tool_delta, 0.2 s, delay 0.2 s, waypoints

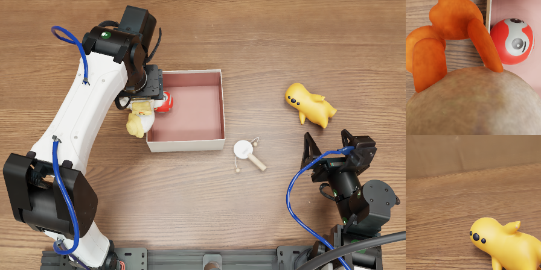R 277 725 233, -16 21 96, 98 17 13, 86. L -136 727 336, -4 99 15, 100 3 7, 69. Camera 895, 1 95 31, 100 -1 0

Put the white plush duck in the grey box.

R502518528527470479499 L505574483490502545493
